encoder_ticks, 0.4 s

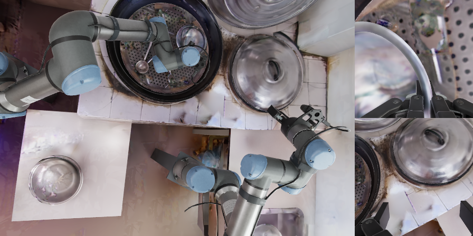R joints -72 -53 -111 -76 81 15, 374 -540 751, 52 1 -85, -1 -100 -2, 88. L joints -135 -136 -75 -42 106 47, 535 -142 365, 40 -1 -91, -91 0 -40, 7. Camera 3 2 1551, 17 -23 -96, 47 -83 28
1224,1445,784,1186,2975,2221,88,512,502,1199,1575,3255,2579,7

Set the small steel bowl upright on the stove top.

1339,1456,763,1155,2931,2318,82,504,597,1186,1492,3257,2571,0
